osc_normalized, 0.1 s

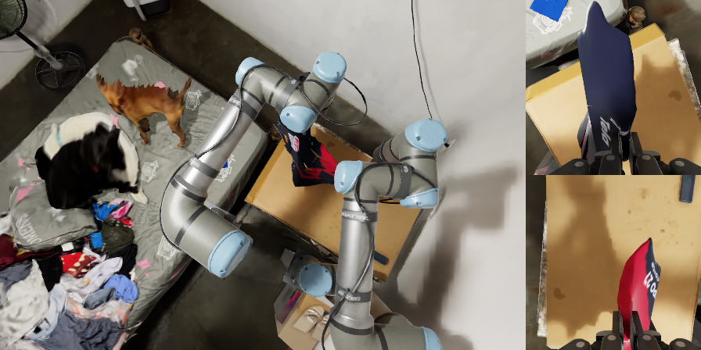R 415 -214 792, -1 0 -100, -100 0 1, 9. L 469 33 791, 0 0 -100, 87 -50 0, 9. Camera 65 10 1635, 20 10 -98, 44 -90 0

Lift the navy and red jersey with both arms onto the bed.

[0.000, 0.000, 0.000, 0.000, 0.000, 0.000, 0.99, 0.000, 0.000, 0.000, 0.000, 0.000, 0.000, 1.00]
